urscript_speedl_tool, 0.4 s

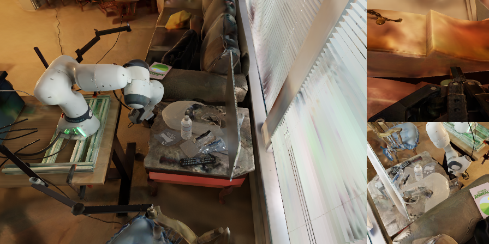R -195 1242 946, 38 93 -4, 13 -1 99, 0. Camera 1112, 0 78 63, 100 0 0

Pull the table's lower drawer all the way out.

speedl(in_tool([0.070, 0.000, -0.001, 0.00, 0.25, 0.01]), a=5)
rq_move(255)
